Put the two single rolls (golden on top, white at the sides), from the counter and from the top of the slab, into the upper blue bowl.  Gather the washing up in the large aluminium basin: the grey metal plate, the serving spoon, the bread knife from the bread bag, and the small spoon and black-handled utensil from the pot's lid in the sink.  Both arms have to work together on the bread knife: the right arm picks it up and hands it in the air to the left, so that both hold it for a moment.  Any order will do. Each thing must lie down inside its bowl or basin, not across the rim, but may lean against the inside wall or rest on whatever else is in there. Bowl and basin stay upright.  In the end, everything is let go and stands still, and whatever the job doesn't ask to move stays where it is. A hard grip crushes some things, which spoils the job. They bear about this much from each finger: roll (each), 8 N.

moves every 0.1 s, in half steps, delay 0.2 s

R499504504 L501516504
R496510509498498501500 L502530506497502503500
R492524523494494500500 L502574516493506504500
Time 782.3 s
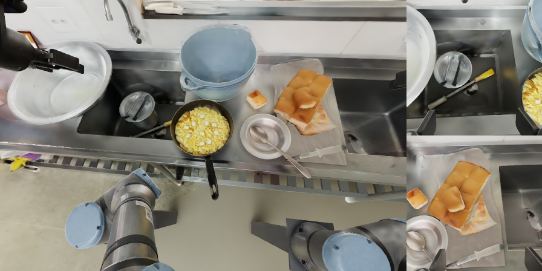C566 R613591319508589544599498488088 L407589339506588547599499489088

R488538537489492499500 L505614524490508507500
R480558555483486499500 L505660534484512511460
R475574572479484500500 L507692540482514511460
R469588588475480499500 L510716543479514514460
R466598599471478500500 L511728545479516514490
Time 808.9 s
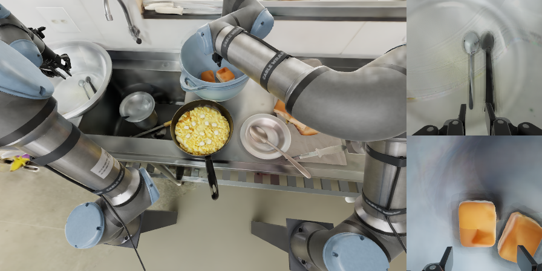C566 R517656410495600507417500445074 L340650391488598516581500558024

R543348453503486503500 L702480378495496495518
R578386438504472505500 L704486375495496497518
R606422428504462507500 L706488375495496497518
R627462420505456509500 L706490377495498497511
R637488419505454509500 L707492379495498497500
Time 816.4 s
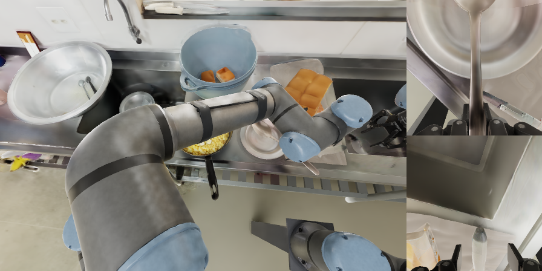C566 R648670318467594493522500402055 L578671306500600500574500567018

L502496499
hold
hold
hold
hold
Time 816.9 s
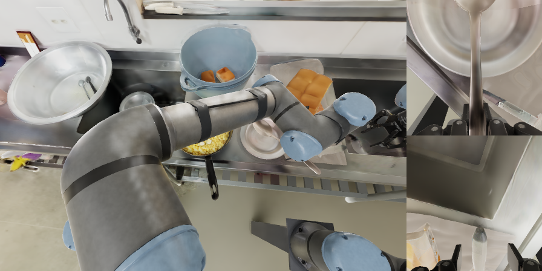C566 R648670318467594493522500402055 L578669306501600500574500567018

hold
hold
hold
L498504501
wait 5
L494484502
L490470501
L476426503
L464384504
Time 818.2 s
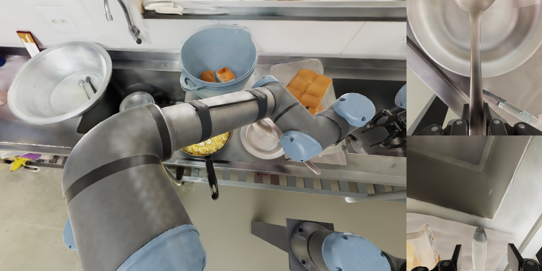C566 R648670318467594493522500402055 L578670306500600500574500567018

L441344506
L422316510
L384320516
L352330519502502499490
L318372525
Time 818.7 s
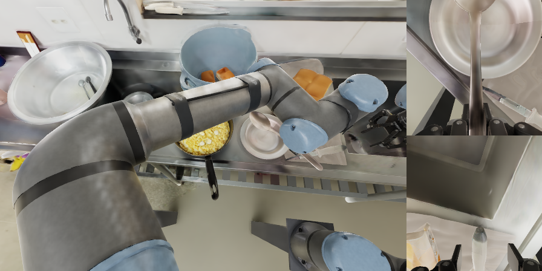C566 R648670318467594493522500402055 L571653307500600500574500567018

L292410528
R488498501 L276450531
R474496503 L268478533501502502490
R445508505 L264496534
R421520506 L262504534
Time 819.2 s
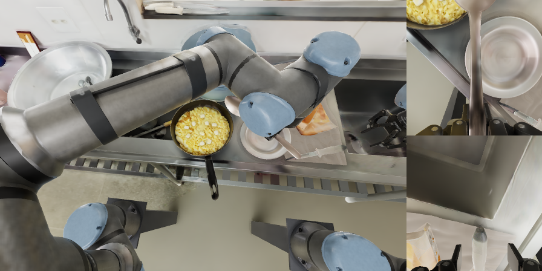C566 R648670319467594493522500402055 L541634311500600500575500567018

R424534505 L260508535502504499490
R438542501 L260510533
R458534499 L260512535
R477524498 L260512535
R487514498 L262514539
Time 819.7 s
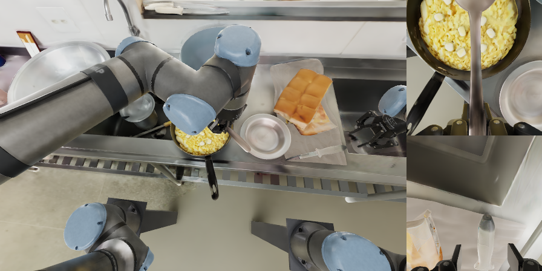C566 R638674319467594493522500402055 L504635317499600500576500565018

R493508498 L262514541500502500490
R498504499 L263514545
L264514548501502502490
L266512554
L267512558502502501490
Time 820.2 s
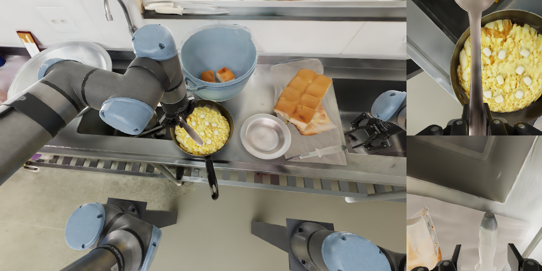C566 R637676319467594493522500402055 L468637324500600500576500565018

L269510564
L268510568502504499490
L269510574
L271510580502504499490
L273510585501504502490
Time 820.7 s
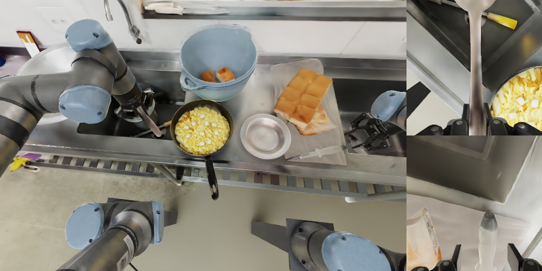C566 R636676319467594493522500402055 L437639333499600501577500564018

L272508592502504501490
L274508598
L275508601502504501490
L279508607
L280508610502506501490
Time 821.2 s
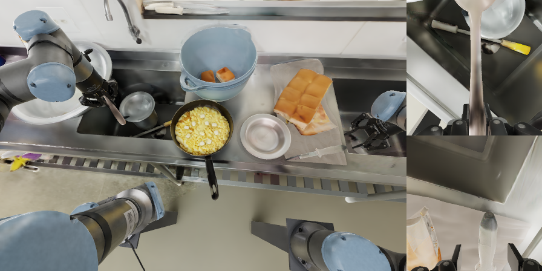C566 R636676319467594493522500402055 L403641346499600501578500562018

L281508614
L281508616
L284508618501504502490
L284510618501504502490
L284512618
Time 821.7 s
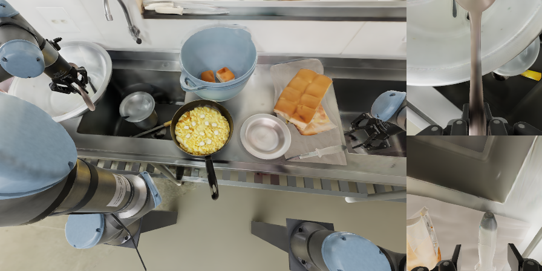C566 R637676319467594493522500402055 L370642363499600502580500561018

L284516618501506502490
L298550609
L313582603
L358634578
L399674556
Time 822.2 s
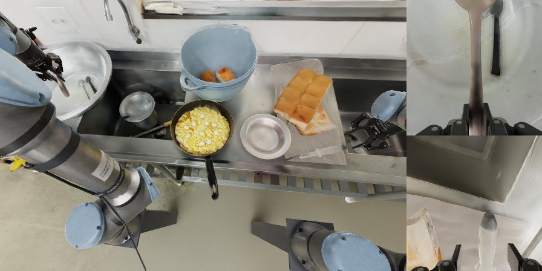C566 R637676319467594493522500402055 L338645380498600502581500559018

L439688534
L466686518
L484660509
L493634504
L496604501
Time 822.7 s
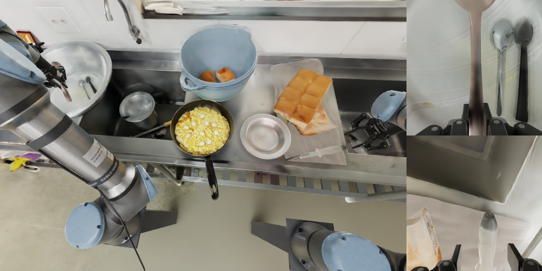C566 R637676319467594493522500402055 L324669389498600502581500558018

L498584501
L500556500
L500534500
L500520500502500499517
L501510502502500499517
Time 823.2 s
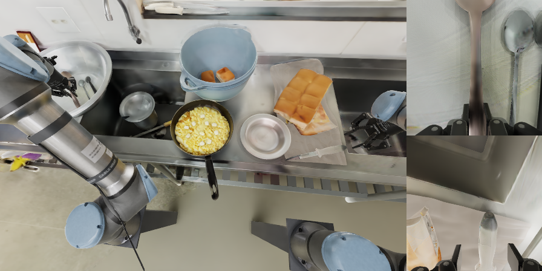C566 R637676319467594493522500402055 L323685389498600502581500558018

L501504502502500499517
L501502502500500500517
L500500500500500500516
hold
hold
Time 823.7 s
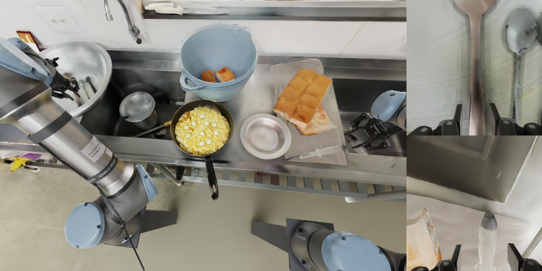C566 R637676319467594493522500402055 L323687389498600503581500558035

hold
R496510495
R493520491500502500500
R487534485500504500500
R484544480
R480554481
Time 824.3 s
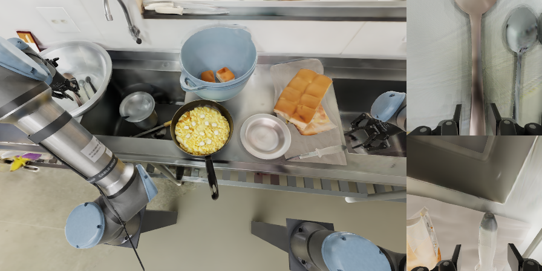C566 R636677319467594493521500402055 L323687389498600503581500558034

R478562481
R477560486
R478558490
R484542494
R488528495
